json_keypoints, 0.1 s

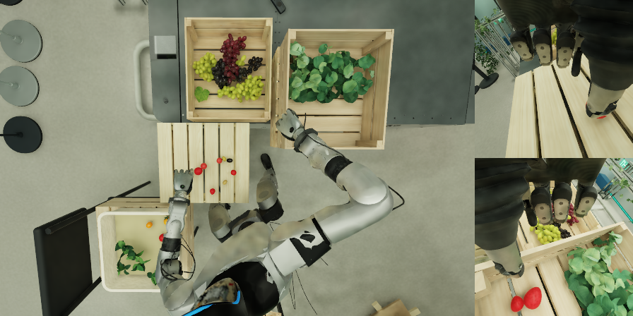R 187 -350 322, -19 -17 -97, 94 25 -22, 57, tips -16 57 143, -14 134 146, -20 81 88, -31 82 80, -48 89 77. L 234 94 219, -7 6 -100, 79 -61 -9, 48, tips 3 62 144, 3 126 144, 11 84 89, 24 88 82, 39 94 78. Camera 252 -172 987, -8 6 -99, -56 -83 0
{"right": {"points": [209.3, -330.0, 438.5, 150.8, -359.7, 330.9, 223.3, -340.3, 313.7], "thumb": [-15.5, 56.9, 143.0], "index": [-14.1, 133.9, 145.7], "middle": [-19.9, 80.8, 88.3], "ring": [-30.9, 82.5, 80.3], "little": [-48.1, 89.3, 76.6]}, "left": {"points": [242.1, 87.4, 338.6, 260.6, 73.4, 216.0, 206.6, 115.0, 222.2], "thumb": [3.5, 62.1, 143.6], "index": [2.6, 126.3, 143.9], "middle": [10.7, 84.3, 89.3], "ring": [24.0, 87.6, 82.4], "little": [39.3, 94.3, 78.4]}}

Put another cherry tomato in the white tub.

{"right": {"points": [209.6, -294.6, 431.9, 153.0, -325.0, 323.0, 226.5, -299.0, 306.7], "thumb": [-15.6, 57.1, 143.0], "index": [-14.3, 133.6, 145.7], "ring": [-31.0, 82.4, 80.4]}, "left": {"points": [245.0, 66.6, 328.8, 264.7, 53.0, 205.8, 205.7, 94.7, 213.2], "thumb": [3.7, 62.9, 143.5]}}
